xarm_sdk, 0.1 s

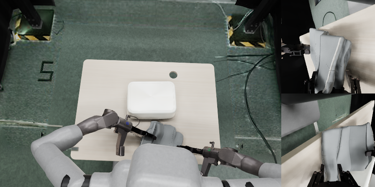R 195 -162 25, 20 74 -64, 17 62 77, 31. L 245 3 44, -21 -78 -59, 16 57 -81, 70. Camera 33 49 1286, 35 1 -94, 4 -100 0
right.set_servo_cartesian([195.4, -162.4, 25.3, 130.1, 0.3, 164.7])
right.set_gripper_position(371)
left.set_servo_cartesian([245.1, 3.0, 43.7, -126.3, 0.2, 164.5])
left.set_gripper_position(844)

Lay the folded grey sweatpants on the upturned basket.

right.set_gripper_position(387)
left.set_servo_cartesian([244.3, 2.0, 44.2, -126.1, 0.1, 164.5])
left.set_gripper_position(845)
